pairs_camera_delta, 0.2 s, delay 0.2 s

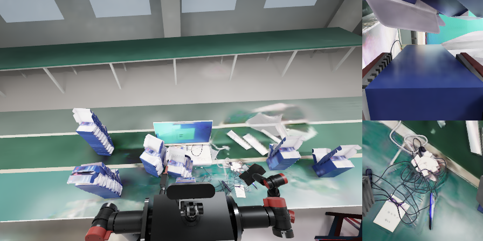R 449 351 1047, 2 9 100, 79 -61 4, 70. L -118 412 1253, 13 -73 67, -1 -68 -73, 41. Camera 1356, -3 -66 -75

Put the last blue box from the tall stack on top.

R: position x=+0 y=+0 z=+0 | L: position x=+0 y=+0 z=+0 rotation rx=-0.5 ry=+0.0 rz=+0.0 grip=+15
